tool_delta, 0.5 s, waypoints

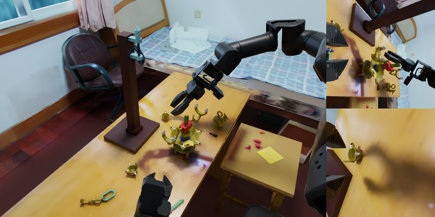R 49 684 882, -64 76 -1, 1 0 -100, 55. L -14 598 429, 8 38 92, 97 19 -16, 25. Camera 760, 0 61 79, 100 0 0

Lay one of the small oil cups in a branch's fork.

R500498519500500500466 L501499500500500500501
